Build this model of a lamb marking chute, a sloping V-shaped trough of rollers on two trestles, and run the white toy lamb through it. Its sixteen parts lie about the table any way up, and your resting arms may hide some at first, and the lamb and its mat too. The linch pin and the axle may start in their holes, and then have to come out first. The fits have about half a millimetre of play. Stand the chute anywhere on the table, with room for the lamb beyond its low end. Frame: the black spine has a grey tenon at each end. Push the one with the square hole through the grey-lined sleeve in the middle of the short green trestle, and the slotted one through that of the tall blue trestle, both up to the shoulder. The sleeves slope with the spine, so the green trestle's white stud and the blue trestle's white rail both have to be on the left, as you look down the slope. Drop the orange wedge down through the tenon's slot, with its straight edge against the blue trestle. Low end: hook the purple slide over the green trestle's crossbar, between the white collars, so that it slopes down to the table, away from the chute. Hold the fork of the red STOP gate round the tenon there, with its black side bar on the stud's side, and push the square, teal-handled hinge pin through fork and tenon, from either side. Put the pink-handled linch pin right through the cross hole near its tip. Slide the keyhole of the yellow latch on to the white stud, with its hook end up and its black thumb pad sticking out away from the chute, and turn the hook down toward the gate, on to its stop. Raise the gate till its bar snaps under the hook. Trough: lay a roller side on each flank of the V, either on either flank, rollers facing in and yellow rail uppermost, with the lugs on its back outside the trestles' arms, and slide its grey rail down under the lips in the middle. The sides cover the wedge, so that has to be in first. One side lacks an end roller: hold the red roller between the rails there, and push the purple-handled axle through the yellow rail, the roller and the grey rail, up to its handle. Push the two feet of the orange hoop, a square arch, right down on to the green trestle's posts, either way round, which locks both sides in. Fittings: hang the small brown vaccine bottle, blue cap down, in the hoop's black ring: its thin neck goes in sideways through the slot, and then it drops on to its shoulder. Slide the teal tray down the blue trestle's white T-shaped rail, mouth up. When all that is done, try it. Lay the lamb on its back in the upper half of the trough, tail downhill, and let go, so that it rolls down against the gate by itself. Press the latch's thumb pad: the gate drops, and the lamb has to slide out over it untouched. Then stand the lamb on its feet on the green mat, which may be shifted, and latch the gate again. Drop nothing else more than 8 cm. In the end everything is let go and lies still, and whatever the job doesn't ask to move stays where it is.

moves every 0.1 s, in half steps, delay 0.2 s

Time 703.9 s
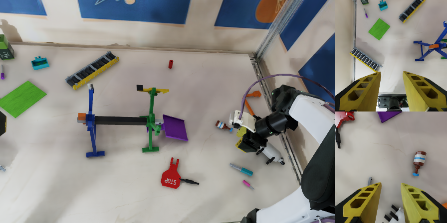C557 R581663327466594503531509595037 L416617310497588547600500507041

R528488432491512463500
R529488439493512465500
R530494445494510469500
R528496444494510469500
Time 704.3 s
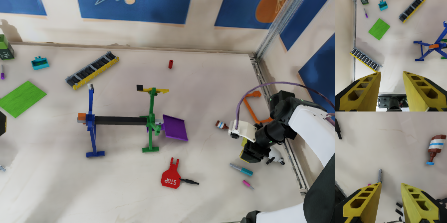C557 R584662318482598501537506593037 L416617310497588547600500507041

R524492455497508472500
R521494463497506476500
R520500468498506480500
R519502470499504482500
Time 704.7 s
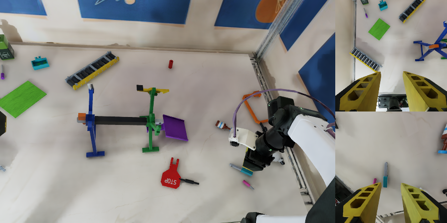C557 R585662312492600500541504591037 L416617310497588547600500507041

R517502474499504484500
R519500480501504484500
R519500482503504483500
R518498486503502485500
